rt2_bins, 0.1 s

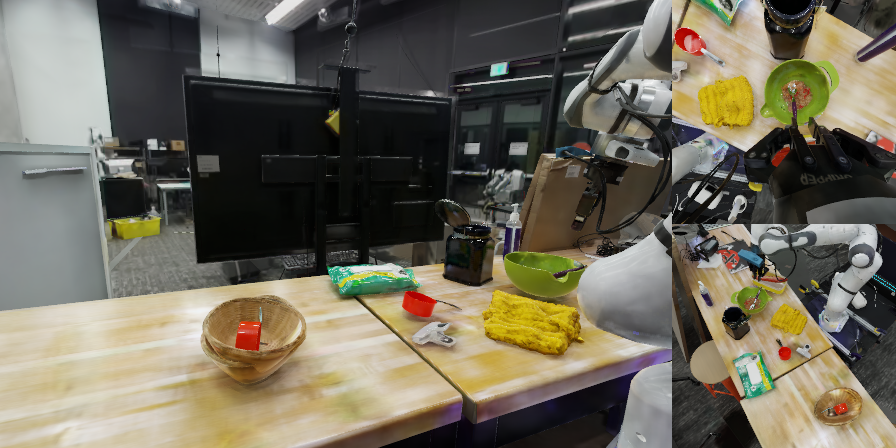R 278 -388 200, 25 7 -97, 21 -98 -1, 27. Camera -55 590 352, 80 -57 -19, -58 -82 1

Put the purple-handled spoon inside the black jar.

0 129 128 117 128 128 129 180
